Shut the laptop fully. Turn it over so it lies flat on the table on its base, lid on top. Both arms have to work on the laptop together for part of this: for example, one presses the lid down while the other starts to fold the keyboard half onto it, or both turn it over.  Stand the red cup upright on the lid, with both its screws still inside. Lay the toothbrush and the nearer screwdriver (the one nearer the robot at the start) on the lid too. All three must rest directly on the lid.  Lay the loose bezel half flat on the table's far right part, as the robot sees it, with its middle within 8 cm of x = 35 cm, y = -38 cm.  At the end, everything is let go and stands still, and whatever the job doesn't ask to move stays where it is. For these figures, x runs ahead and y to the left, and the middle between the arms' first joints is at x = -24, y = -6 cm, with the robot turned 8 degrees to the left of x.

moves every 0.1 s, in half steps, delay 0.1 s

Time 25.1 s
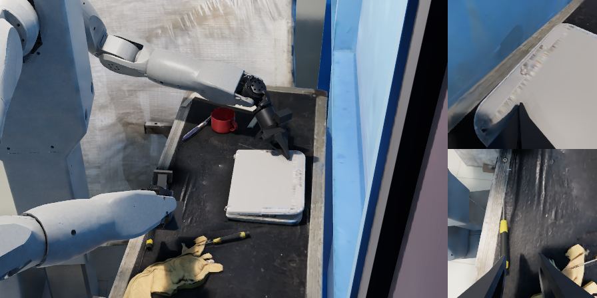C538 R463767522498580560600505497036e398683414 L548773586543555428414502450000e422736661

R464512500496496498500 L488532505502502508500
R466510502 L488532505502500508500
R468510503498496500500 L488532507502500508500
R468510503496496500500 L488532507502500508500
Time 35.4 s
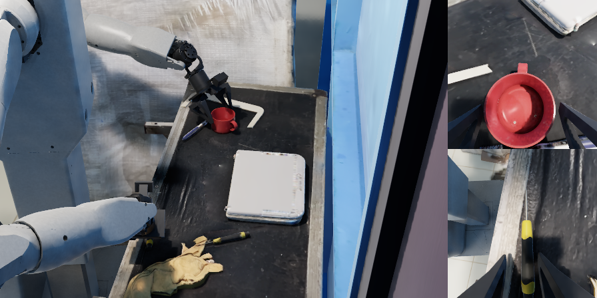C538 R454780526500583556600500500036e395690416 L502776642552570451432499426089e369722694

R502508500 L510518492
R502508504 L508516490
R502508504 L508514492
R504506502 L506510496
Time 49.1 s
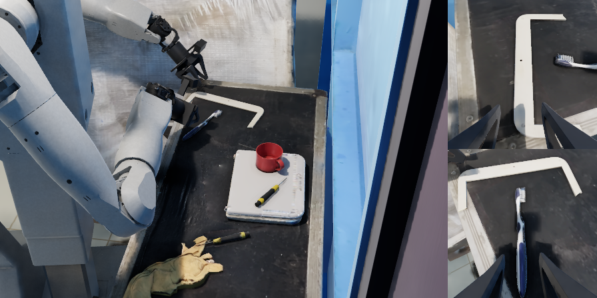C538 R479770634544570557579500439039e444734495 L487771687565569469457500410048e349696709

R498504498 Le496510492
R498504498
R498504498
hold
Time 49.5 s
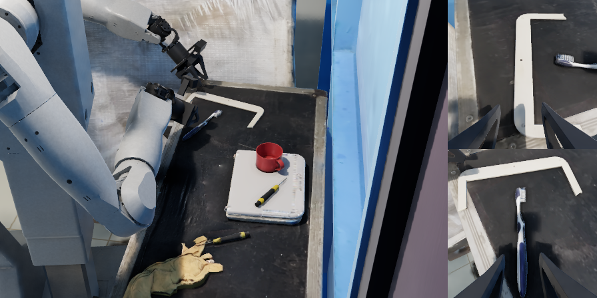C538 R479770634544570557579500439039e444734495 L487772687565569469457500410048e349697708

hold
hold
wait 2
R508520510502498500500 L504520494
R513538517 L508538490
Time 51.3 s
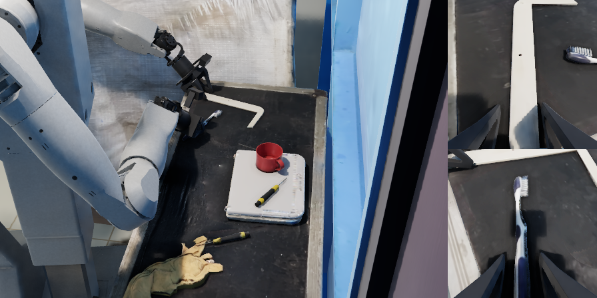C538 R483783639543569558580500440039e445734500 L491783685565569469457500410048e354704706

L494510498
R498504500 L494508498
R498504500 L494508498
R498504500 L494508498
L494508498
L494508498
L494508498
L494508498
L494508498
L494508498
L494508498
L494508498
R500502500500498500461 L494504498500500502460
R500502500500498500461 L494500498500500502460
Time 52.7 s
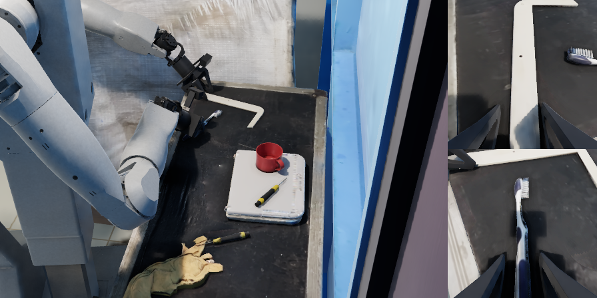C538 R482783640541569560581502442026e445734501 L491783686566569470458501409035e355704706

R506500494498502498475 L494500494498502502465
R510500490498502498486 L494500496498502502468
R510500490498502498486 L494502496498500502468
R508500492498502500486 L494500496500500502468
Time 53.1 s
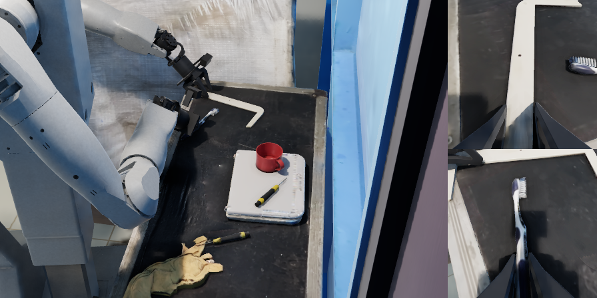C538 R481783641542569559581501442015e445734501 L491783685566569470458501409032e354704706

R508476494 L498478496
R508454496 L500454498
R508428502 L506432498
R503412512506498500490 L512420499
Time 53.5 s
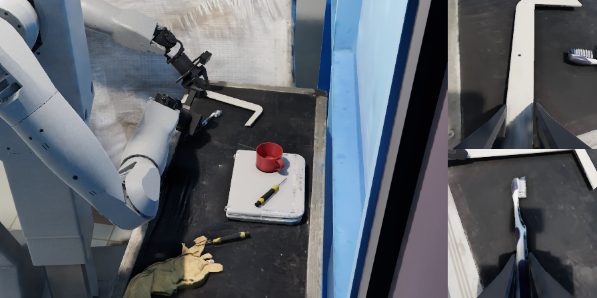C538 R484779637543571555580499440015e446733500 L491777685565570470458500409032e354702707

R499438514506496500490 L506448496
R493470514 L500482494
R491490512 L496502496
R490494510
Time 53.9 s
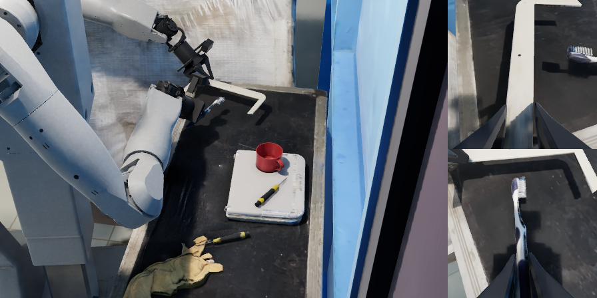C538 R486771638543570557580499440015e448732499 L492771684565570470457500410032e353699709

R490494510
R492494510 L502496500
R494496506 L502496500
R496498504
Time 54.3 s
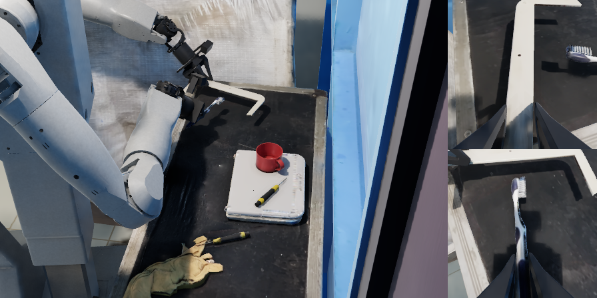C538 R485771638543570558581499441015e449731498 L492771684565570470457500409032e353699709

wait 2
R511496476500496500490
R524494449500490500490
R537494424498488498490
R558496410496490496490
R556494416498490494490
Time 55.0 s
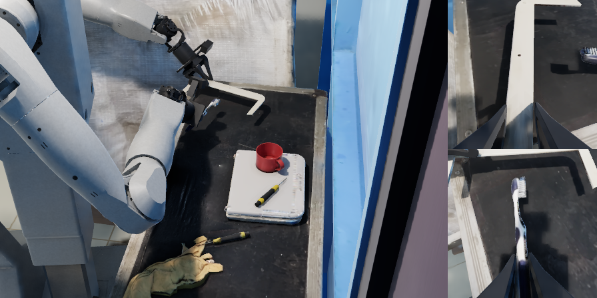C538 R488770629536570562586502448015e451727489 L492771684565570470457500409032e353699709

R545490424500488496490
R541492424500488498490
R543494424498490498490
R547492424498490496490
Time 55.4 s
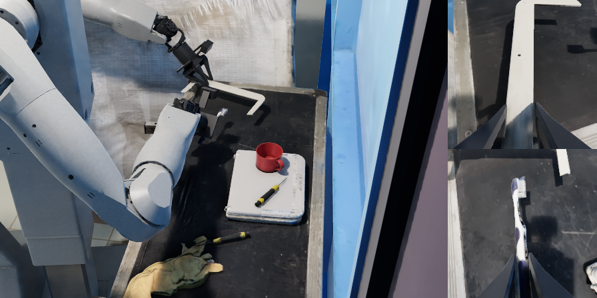C538 R494769616529570565590502457015e455718475 L492771684565570470457500409032e353699709

R546494422498488496490
R543496424498488496490
R547494424498490496490
R547494424500490496490
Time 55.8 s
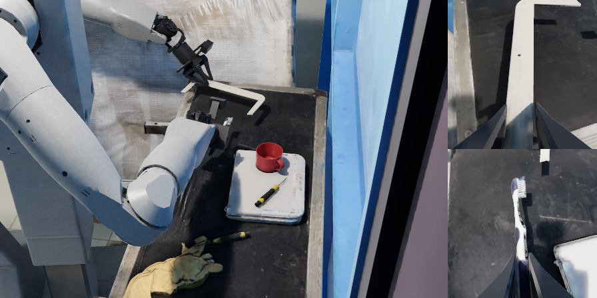C538 R499769603523570568594501466015e457709464 L492771684565570470457500409032e353699709

R545494424500490498490
R550498420498490498490e488468451
R550496420498490496490e486472455
R547496424500490496490
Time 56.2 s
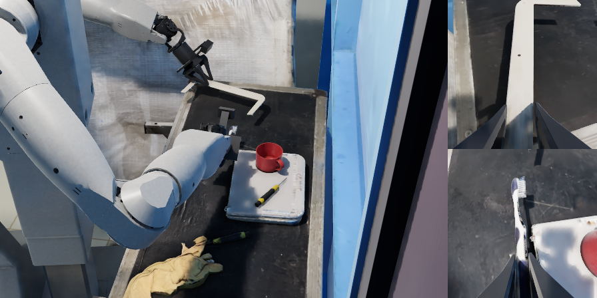C538 R507768590517569570597501475015e456702455 L492771684565570470457500409032e353699708

R539500424498490498490 Le496508494
R546498422498490498490 Le496510494
R547492426500490496490
R543508434500492496490e487490479
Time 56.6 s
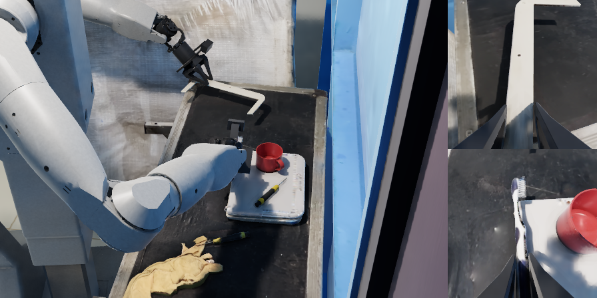C538 R512768576510569572599502484015e454697449 L491770685565570470458500409032e353699708

R535526443498492498490e487504487
R517534467
R503534488
R498522502 L507482474500504500490
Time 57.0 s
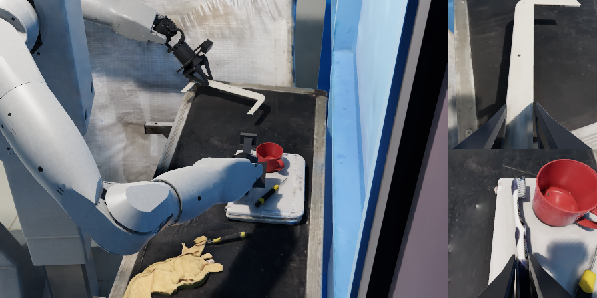C538 R517773568509570571599501487015e453697447 L492770685565570470458500409032e353700708

R500516506 L512466450500508500490
R502510502 L514466455498508498490
R502506498500502498518 L516464455498508498490
R502502498500500498518 L514466453502508500490
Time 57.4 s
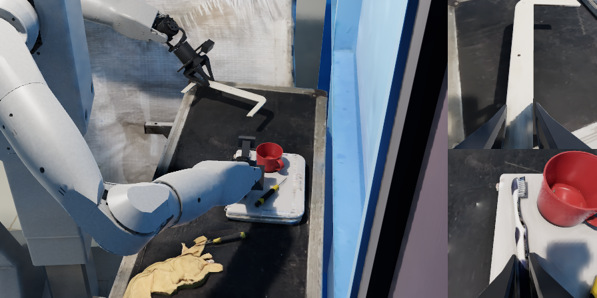C538 R517775569509570571599501487016e453698448 L493766677563570466454499411032e354700708

R502500498500500498516 L517456435500510498490
L514464453498508498490e514506501
L516472455500506498490
L516480447500506500490
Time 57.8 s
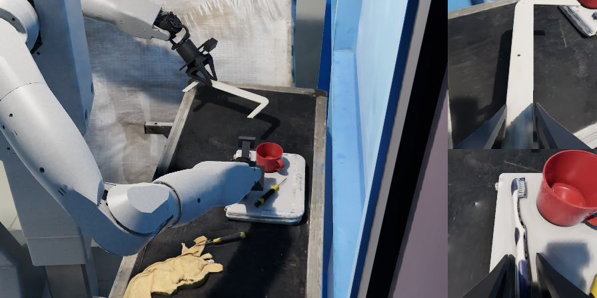C538 R517775569509569571599500487032e453698448 L496760667561570464449499414032e358701709

L519472427500512498490
L516472451500508498490
R498482492 L520480457500506498490
R499462486 L520488445500508498490
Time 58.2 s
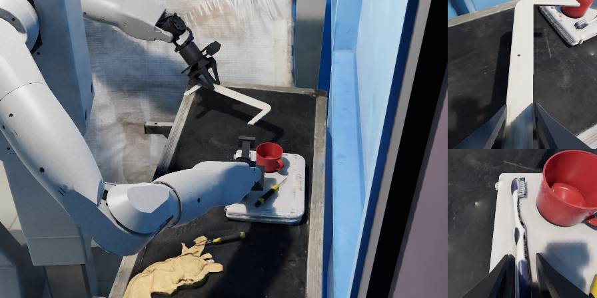C538 R517775569509569571599500488032e453698447 L497757656559570460445499417032e362703708

R499450480e483486473 L521490427500512498490
R507462482e487492481 L520482453500508496490
R491474470502508498500 L522482453500506496490
R466488452504514500500 L521492443500508498490
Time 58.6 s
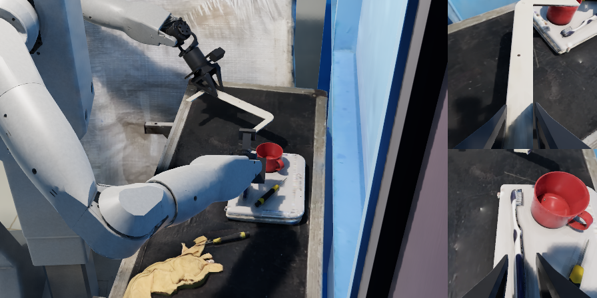C538 R517766566512568572599498486032e449695442 L501756645557570457440500420032e369707707

R451488440506516500500 L519496425498512500490
R472496447502512500500 L520488451498506498490
R474498451504512500500 L524486457500506496490
R466496452506516498500 L523492443502508496490e544514492
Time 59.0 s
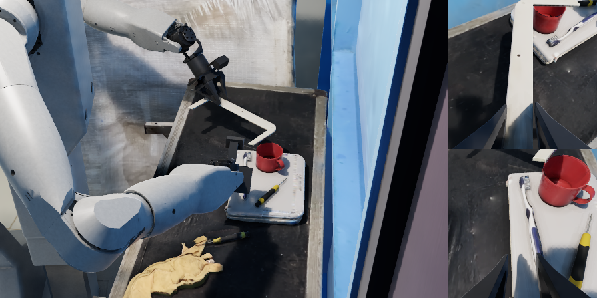C538 R510766556518567572597498477032e439692433 L503756634554570454435500424032e376712704

R452494446508518496500 L521494423500510498490e555520486
R462510448504512500500 L520486451498506498490
R464510450504514502500e443490465 L526482457498506496490
R464502450506518498500e437486465 L521494443500508498490
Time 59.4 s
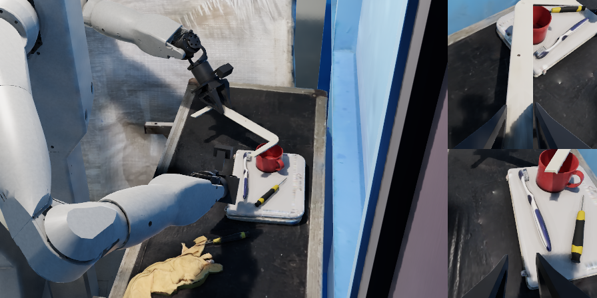C538 R503766547527563573594498467032e429689425 L506756622552570450431500428032e383716701

R450498446508518498500 L519498423500512500490
R456514450502512502500 L518490447496506498490e543512486
R464512448502514502500 L522486453498506498490e544506490
R464500450508516498500 L522492449502508498490
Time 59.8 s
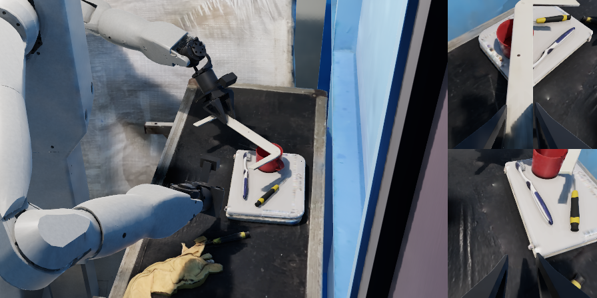C538 R496766540534560572591498459032e420686420 L507757609548570447427498432032e390720697

R452496446510518496500 L527492433502510498490
R464508450502514500500 L520488447496506498490
R462510450502512502500 L516492447498508498490
R462500452506516498500 L517498441500508498490e549506480
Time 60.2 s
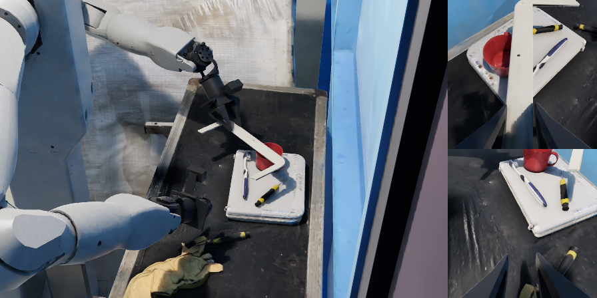C538 R489766530543556571586498449032e410679415 L511756598545570444423499437032e400723692

R456496444508518496500 L521498429500510500490e561506475
R462508452502512502500 L522484449498506498490
R470508463502510502500 L526482451498506496490
R479500471504510498500 L519496441500508498490
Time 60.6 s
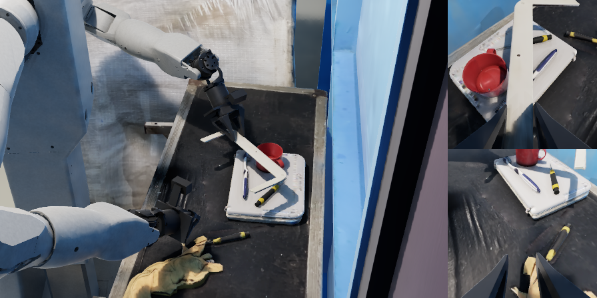C538 R483766521551553568581499441032e404673412 L514755587543569442419500441032e408725688

R475496469506510498500 L517504429500510502490e558506467
R479504473502508502500 L514492445498508500490e547498480
R489506483 L522484449498508498490
L526488445500508498490
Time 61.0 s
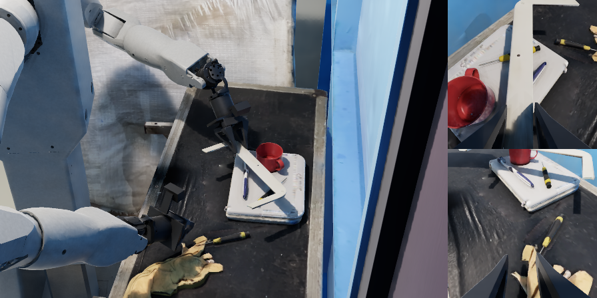C538 R479765517555551567577500437032e401671411 L516756576538570439416499446032e417726682

R500498504 L525498429500510498490
R502498502 L513494441498508500490
L514492445498506498490e543494476
L519496441500508498490e551490472
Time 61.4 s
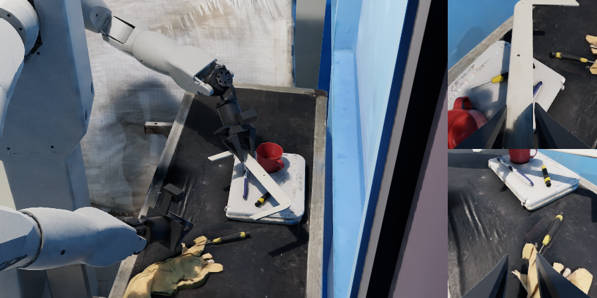C538 R479765517555551567577500437032e401670410 L518756564534570437413499451032e425727675

L525494431500510500490
L522486449498506498490
L516488445498508498490
L513498435498510500490e548490464
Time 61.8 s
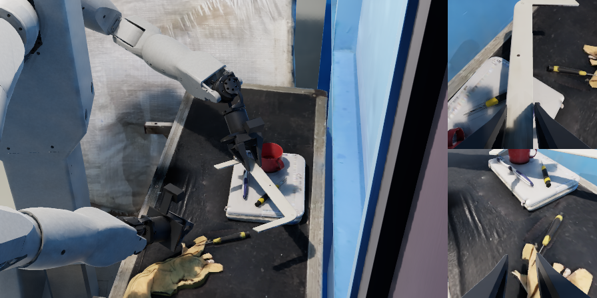C538 R479765517555550567577500437032e401670410 L522755553531569435410500456032e434726669

L517504429500510500490e556488456
L518486447498506498490
L522482445498506498490
L517498437498510500490
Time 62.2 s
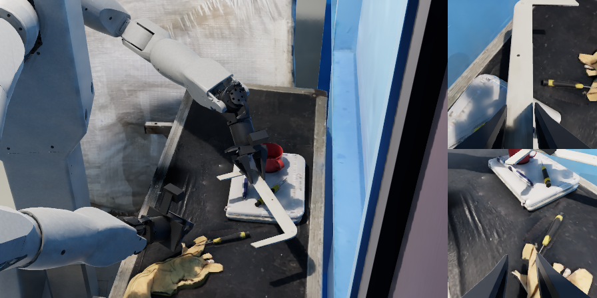C538 R479765517555550567577500437032e401670410 L524755542527570434408499461032e441725661

L521508427500510500490
L512496444498508498490
L512498444498508498490e538484466
L515512439500508500490e542482458
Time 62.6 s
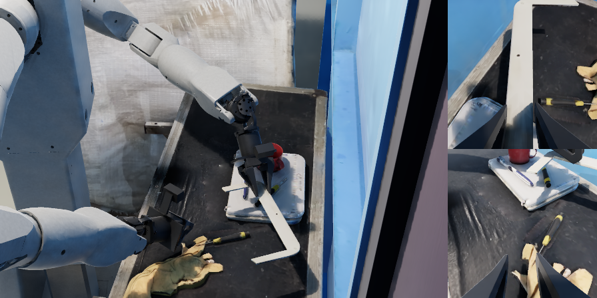C538 R479765517555550567577500437032e401670410 L526757530523569431405500468032e448723653

L525522435502508500490
L516504449498506500490
L510508446498508498490
L511528442498508500490
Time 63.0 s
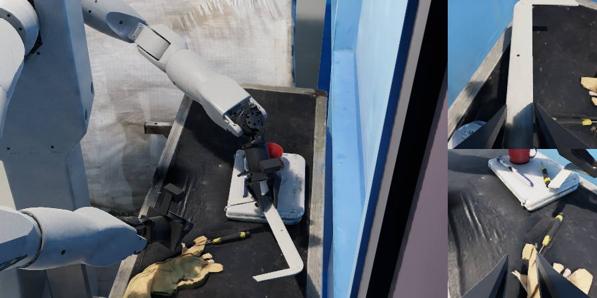C538 R479765517555550567577500437032e401670410 L529760519519569430404499473032e454721644

L519544441502508500490
L508524452500506500490
L508518450498506500490
L512526444498508500490
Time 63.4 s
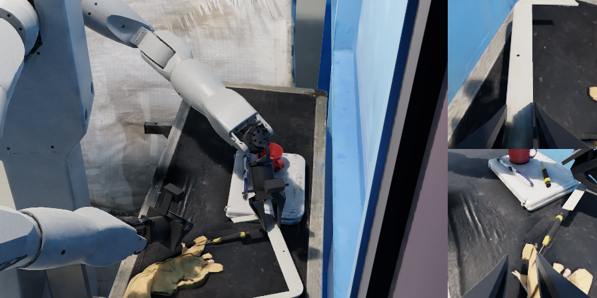C538 R479765517555550567577500437032e401670410 L531767510515569429403498477032e457720634

L521544443502508498490
L508526454500506500490
L506528456498506500490
L508542456498506500490
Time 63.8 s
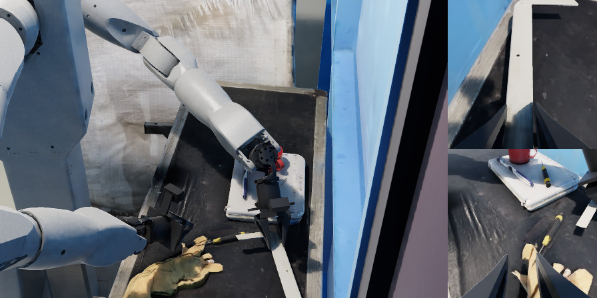C538 R479765517555550567577500437032e401670410 L533773501512569429402498482032e459719624

L513544475
L501530482
L494522490
L498524498
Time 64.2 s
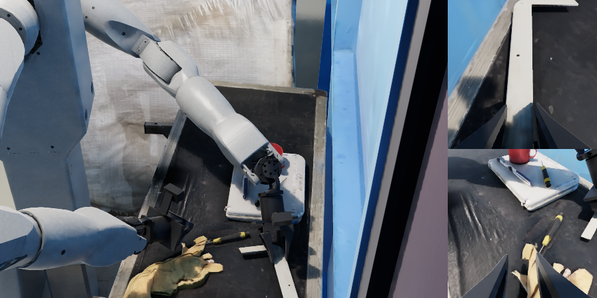C538 R479765517555550567577500437032e401670410 L535780498512569429401500483032e460719617

L498526502
L494520502500500500516
L492510498500502500516
L494506498500500500514
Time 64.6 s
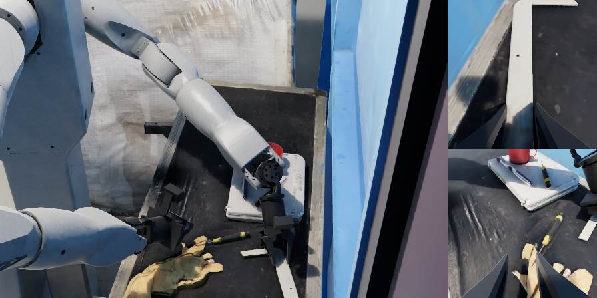C538 R479765517555550567577500437032e401670410 L535783498512570429402500483043e459719616

hold
L496502500
L496502498
L498504500
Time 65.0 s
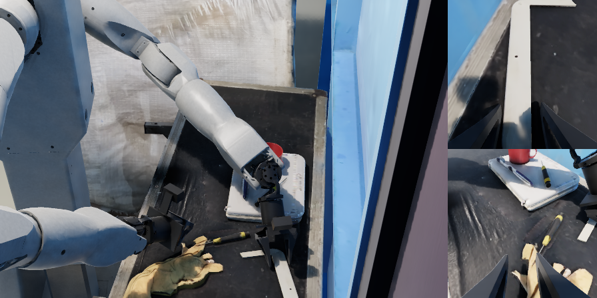C538 R479765517555550567577500437032e401670410 L535783498512570429401500483046e459720617

L498476510
L495446520
L489428522
L495440532
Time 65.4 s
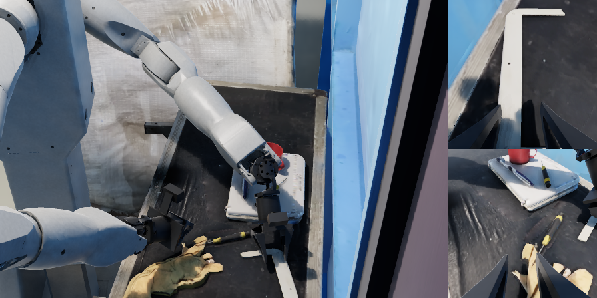C538 R479765517555550567577500437032e401670410 L531775498511569429401499484046e459720621

L497452530
L495462522
L495470514
L496474510
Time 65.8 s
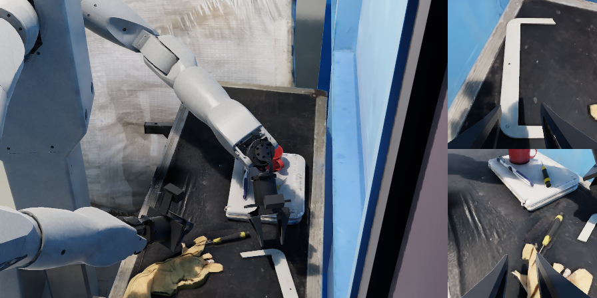C538 R479765517555550567577500437032e401670410 L530769502512570429401500484046e459719627

L498478510
L499480512
L499482512
L500484510
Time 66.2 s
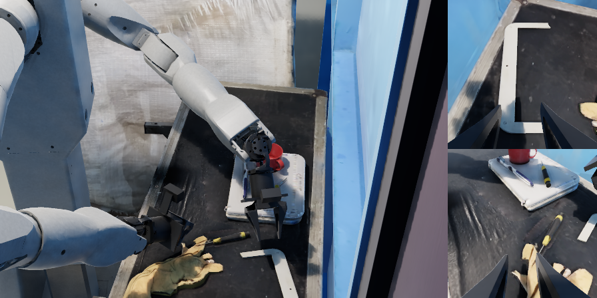C538 R479765517555550567577500437032e401670410 L528765502512570429401500484046e459719630

L500484510
L500484510
L502488508
L504494506
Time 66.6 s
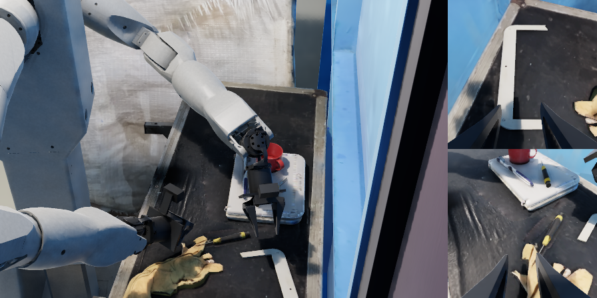C538 R479765517555550567577500437032e401670410 L527762503512570429401500484046e459719631

L506498506
L504498504
L504498504
L504498504
L504498504
L504498502
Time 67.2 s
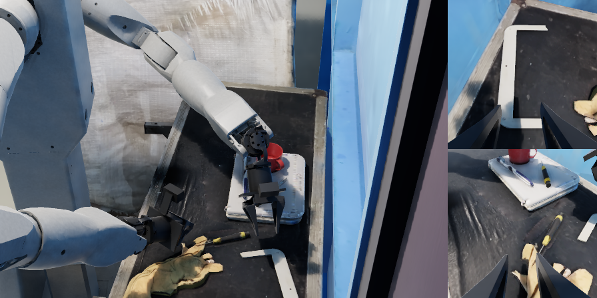C538 R479765517555550567577500437032e401670410 L527762504512570429401500483046e459719632

L504496502
hold
hold
hold
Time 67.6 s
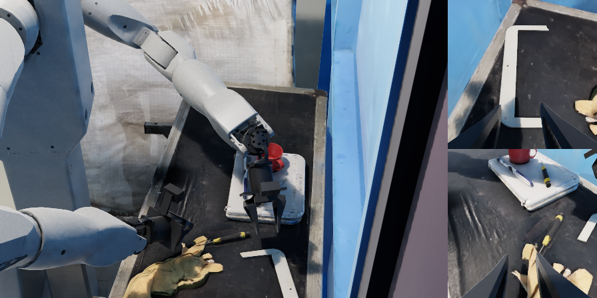C538 R479765517555550567577500437032e401670410 L528762504512570429401500483046e459718632

hold
hold
hold
hold
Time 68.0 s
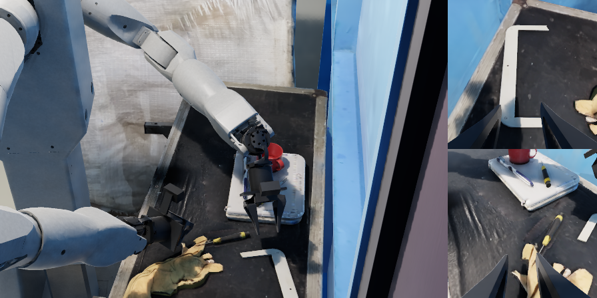C538 R479765517555550567577500437032e401670410 L528762504512570429401500483046e459718632

hold
hold
hold
hold
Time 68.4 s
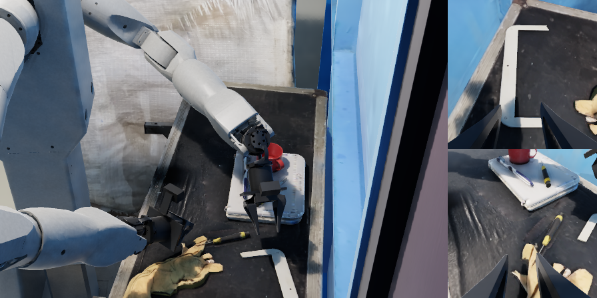C538 R479765517555550567577500437032e401670410 L528762504512570429401500483046e459718632

hold
hold
hold
hold
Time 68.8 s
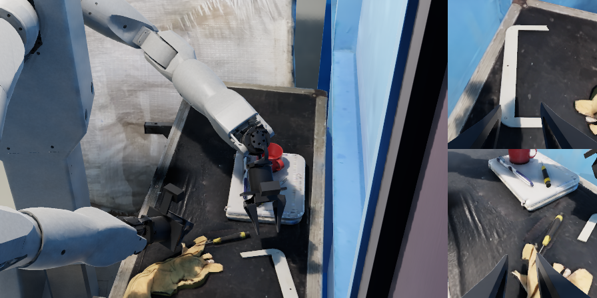C538 R479765517555550567577500437032e401670410 L528762504512570429401500483046e459718632

done
